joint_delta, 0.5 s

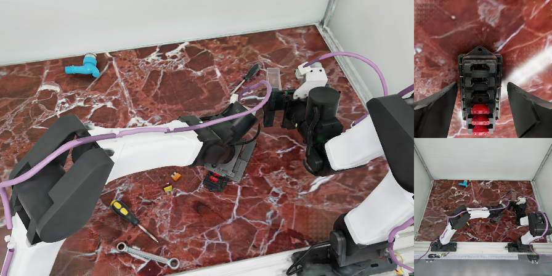R joints 1 90 18 56 1 5, 376 -295 76, 96 0 -29, 2 100 7, 90. L joints -61 126 89 -24 -11 -19, 264 -117 18, 40 -33 -86, -63 -78 0, 65. Camera -118 -3 724, 55 -11 -83, -19 -98 0

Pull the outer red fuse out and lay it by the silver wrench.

R530452529312561527493 L501475549396504504516
